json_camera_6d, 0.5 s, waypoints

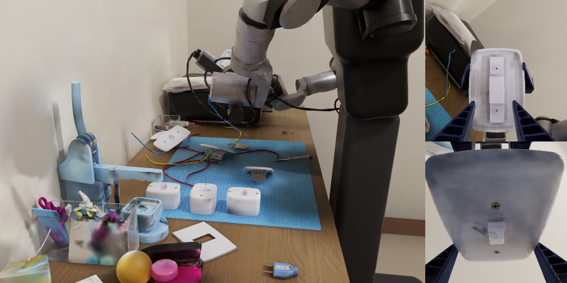R 47 -233 1205, -62 -17 -76, 55 -79 -27, 82. L 58 -200 1141, -4 -34 94, 55 -79 -26, 45. Camera 481, 0 -94 -33
{"right": {"position": [0.047, -0.233, 1.205], "rotation": [0.561, 0.584, -0.587, 0.546, -0.794, -0.268], "gripper": 0.082}, "left": {"position": [0.058, -0.200, 1.141], "rotation": [-0.834, -0.507, -0.217, 0.550, -0.793, -0.263], "gripper": 0.045}}

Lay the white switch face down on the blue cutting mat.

{"right": {"position": [0.047, -0.233, 1.205], "rotation": [0.560, 0.584, -0.587, 0.546, -0.794, -0.268], "gripper": 0.042}, "left": {"position": [0.057, -0.216, 1.177], "rotation": [-0.833, -0.509, -0.216, 0.552, -0.790, -0.267], "gripper": 0.044}}
